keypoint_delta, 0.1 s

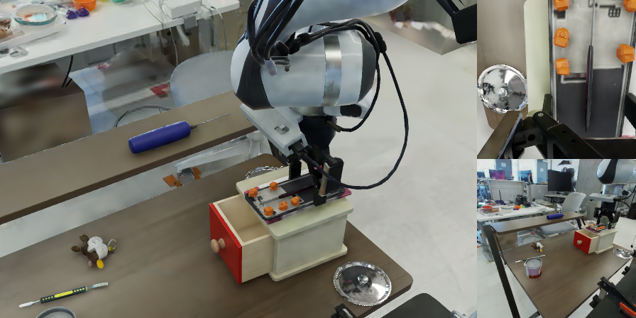R 117 604 707, 0 100 -4, -47 4 88, 74. Camera 732, 0 60 80, 100 0 0

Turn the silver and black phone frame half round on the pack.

R500499508494503517506497499
